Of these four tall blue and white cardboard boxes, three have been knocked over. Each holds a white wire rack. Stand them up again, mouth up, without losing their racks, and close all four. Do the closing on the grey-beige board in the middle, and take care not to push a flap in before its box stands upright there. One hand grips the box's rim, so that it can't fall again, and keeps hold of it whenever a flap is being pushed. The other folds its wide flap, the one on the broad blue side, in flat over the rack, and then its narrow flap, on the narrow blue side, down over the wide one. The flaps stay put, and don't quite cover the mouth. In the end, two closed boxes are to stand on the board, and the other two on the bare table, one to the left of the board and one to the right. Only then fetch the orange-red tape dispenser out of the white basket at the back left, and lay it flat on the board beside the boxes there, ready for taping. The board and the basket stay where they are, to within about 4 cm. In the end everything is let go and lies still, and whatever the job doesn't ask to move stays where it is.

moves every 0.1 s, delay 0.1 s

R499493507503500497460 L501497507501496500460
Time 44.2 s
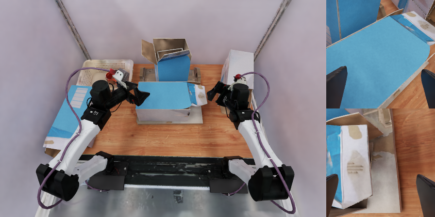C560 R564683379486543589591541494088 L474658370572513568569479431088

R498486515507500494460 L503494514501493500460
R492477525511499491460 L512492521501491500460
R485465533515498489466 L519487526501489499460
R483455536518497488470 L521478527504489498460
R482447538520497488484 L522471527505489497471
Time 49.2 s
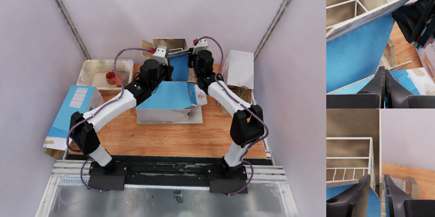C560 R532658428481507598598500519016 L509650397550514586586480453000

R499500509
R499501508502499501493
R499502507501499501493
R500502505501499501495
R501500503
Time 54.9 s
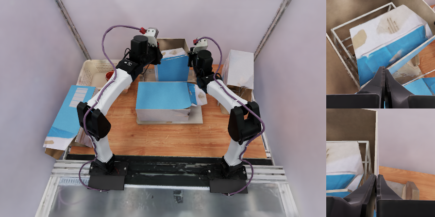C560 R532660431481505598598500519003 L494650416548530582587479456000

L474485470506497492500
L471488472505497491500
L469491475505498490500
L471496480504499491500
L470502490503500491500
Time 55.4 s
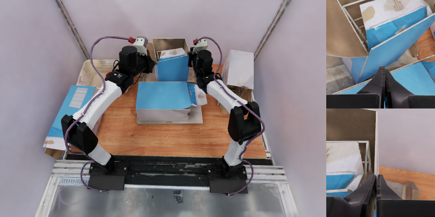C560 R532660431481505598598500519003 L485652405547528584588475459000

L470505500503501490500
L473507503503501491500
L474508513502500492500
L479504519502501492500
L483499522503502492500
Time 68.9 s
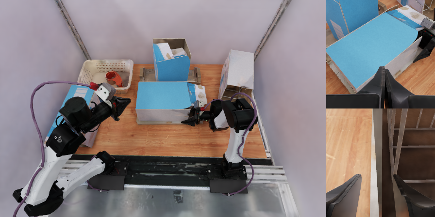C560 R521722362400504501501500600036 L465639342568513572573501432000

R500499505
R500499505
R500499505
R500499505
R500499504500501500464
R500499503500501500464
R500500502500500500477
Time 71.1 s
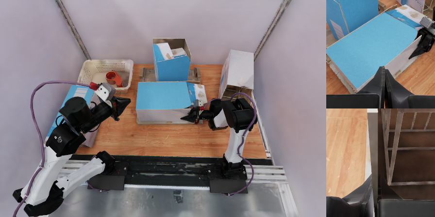C560 R520722364400505502502498600003 L465639342568513572573501432000

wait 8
R501498496497498499506
R501496493495497499500
R501484491494497499500
R500474490493498499500
R499461490494498499500
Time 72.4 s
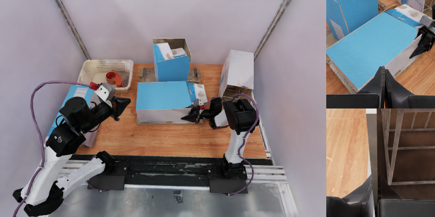C560 R521720363400506500501504600004 L465639342568513572573501432000

R499452492497499499500
R499444496
R498438500506499500500
R498435504510500500500
R497434505512500500500
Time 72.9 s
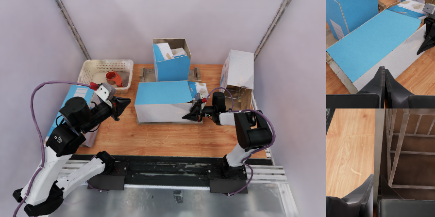C560 R521706358400507499500518598004 L465639342568513572573501432000

R497434504513500500500
R498436504513500500500
R498437504514500500500
R498436504515500500500
R497439506518501501500
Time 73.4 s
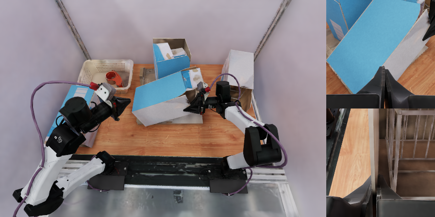C560 R521685358400507498499518598003 L465639342568513572573501432000

R497443507521501501500
R497459507520501501500
R498470507519501501500
R498479507518501501500
R498481507518501501500
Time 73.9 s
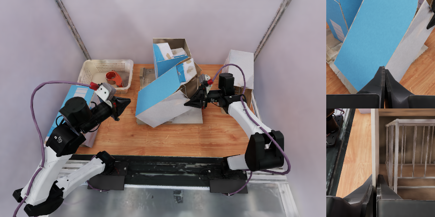C560 R521673359400507497499516599003 L465639342568513572573501432000

R498481507518501501500
R498481507518501501500
R498482507518501501500
R498484507516502501500
R499489507512502501500
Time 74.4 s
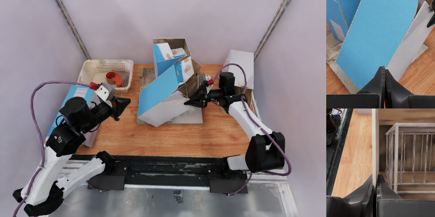C560 R521671359400507498498508600003 L465639342568513572573501432000

R499495506507501500500
R500499504
hold
R500502501
R500504500497500500500
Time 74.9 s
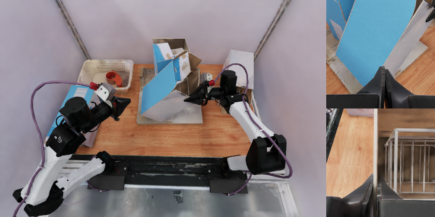C560 R521668361400507500500497600003 L465639342568513572573501432000

R500504500496500500500
R500504500497500500500
R500504500497500500500
R500504500497500500500
R500503499
R500502499
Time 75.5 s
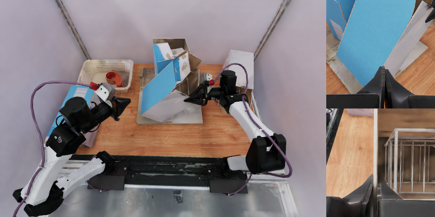C560 R521668361400507500500499600003 L465639342568513572573501432000

R500502499
hold
R500502499
R500502499
R500503499
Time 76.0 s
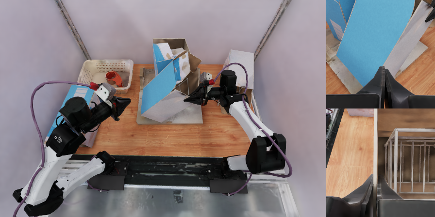C560 R521668361400507500500499600003 L465639342568513572573501432000

R500503499
R500502499
hold
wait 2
R499503495497500498490 L500504503498504505500
R497505490494499496497 L501509506495507511500
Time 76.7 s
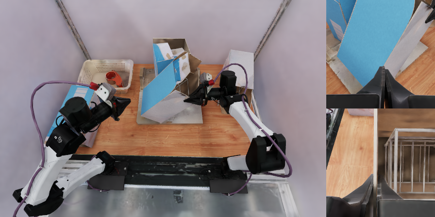C560 R521669361400507500500500600003 L465639342568513572573501431000

R492501483494498492498 L493508527491508516500
R487494478495497488498 L489504544489509519500
R483484477496495482498 L485503564488510517500
R482481478497494479498 L488508570488513514500
R481483486501494473498 L492510561490516508500
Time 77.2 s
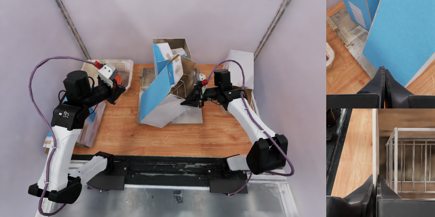C560 R515666355402517494495505600003 L457642361560535571575504434000

R482490490503495468498 L490507552494514504500
R479498493504495464498 L492502534497511502500
R479503494505496463498 L494491521501509500500
R479507500504496467498 L500488508503507500500
R481508505504497471498 L503490501503506499500
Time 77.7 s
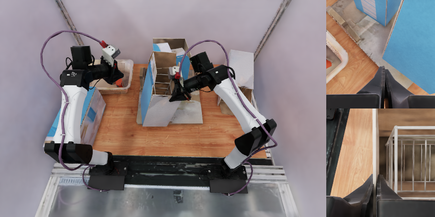C560 R501659354414549486485502599003 L452648383563548561570500429000

R486508510503499478498 L505493496502505499500
R491507511503500484498 L505492496502504499500
R498503507504499490498 L504492496502504499500
R500498504506497494498 L504493497501504499500
R503495501506497497498 L503493497501503499500
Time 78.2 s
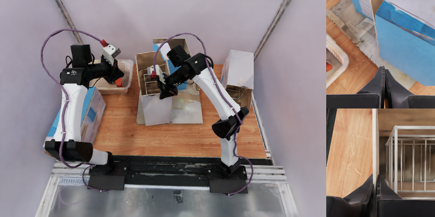C560 R492662359426566485482502598003 L452647383564548560568501426000

R504495498505497498498 L502494498
R506496497503498498498
R506496497503499498498
R505496498503499498498 L500502501
R504496499503499499498
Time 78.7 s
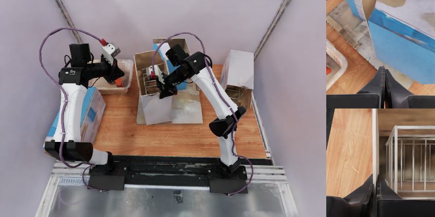C560 R492661359427567485480500598003 L453646382566547559566501425000

R504496499503499499498
R502498499
hold
hold
hold
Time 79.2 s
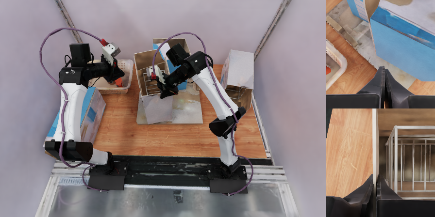C560 R493661359428568486479498598003 L453646383566547559566501425000

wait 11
R497502503502500503498
R493505506503500506498
R495511504502500505498
R498510500502500504498
R499506499502500504498
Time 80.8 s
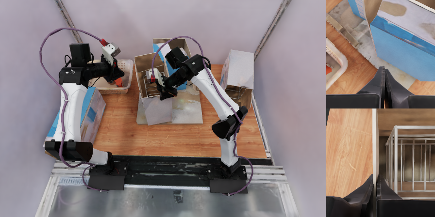C560 R492667359428568485479499598003 L453646383566547559566501425000

R500504498502500504498
R501502497501500503498
R501503497500500502498
R500502498
R500502498
